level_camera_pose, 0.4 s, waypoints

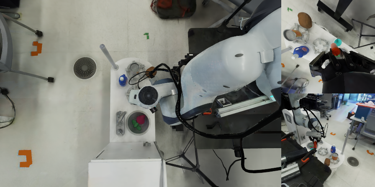R 39 876 62, 4 100 0, 56 -2 -83, 33. Camera 1035, 0 99 13, 100 0 0
R510719266504600500556498417033

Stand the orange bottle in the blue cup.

R515715263504600503556500417000
